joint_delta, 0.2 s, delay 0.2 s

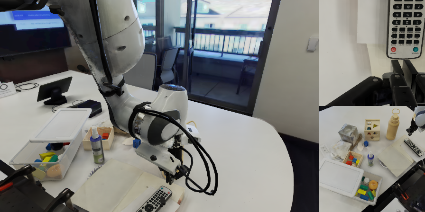R joints -61 43 22 -120 -38 156 -3, 449 -321 125, 0 1 -100, 14 99 1, 9. Camera 7 -536 648, 78 45 -44, 50 -87 -1

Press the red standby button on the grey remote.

R531552469541493518505491
